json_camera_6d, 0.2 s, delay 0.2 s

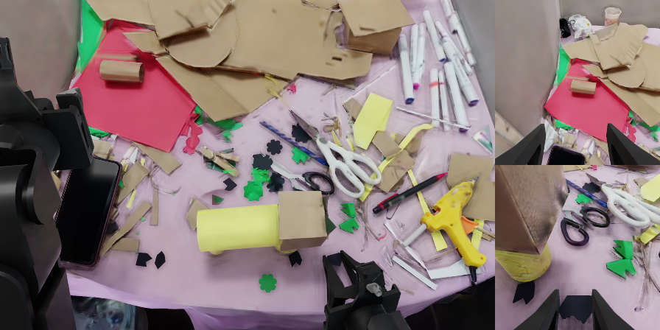R 132 144 619, -26 -63 73, 96 -24 13, 25. L -216 -73 459, -11 -61 79, 99 -8 7, 49. Camera 657, 3 -38 -92
{"right": {"position": [0.132, 0.144, 0.619], "rotation": [-0.093, -0.738, -0.668, 0.962, -0.240, 0.132], "gripper": 0.025}, "left": {"position": [-0.216, -0.073, 0.459], "rotation": [-0.021, -0.788, -0.615, 0.994, -0.082, 0.070], "gripper": 0.049}}

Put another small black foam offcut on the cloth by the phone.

{"right": {"position": [0.056, 0.175, 0.588], "rotation": [-0.189, -0.698, -0.691, 0.875, -0.439, 0.205], "gripper": 0.023}, "left": {"position": [-0.216, -0.073, 0.459], "rotation": [-0.021, -0.788, -0.615, 0.994, -0.082, 0.070], "gripper": 0.050}}
